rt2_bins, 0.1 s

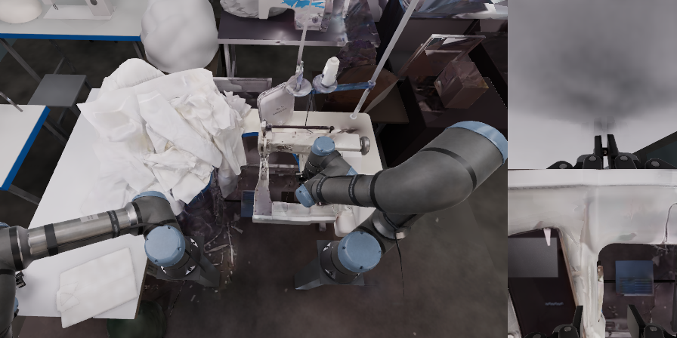R 342 -212 114, 0 0 -100, 0 100 0, 44. L -75 1028 -16, 66 24 -71, -35 94 -1, 8. Camera -162 24 1166, 48 1 -88, 3 -100 0

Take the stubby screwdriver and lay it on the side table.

0 128 128 128 128 128 128 129 128 128 128 128 128 128 255
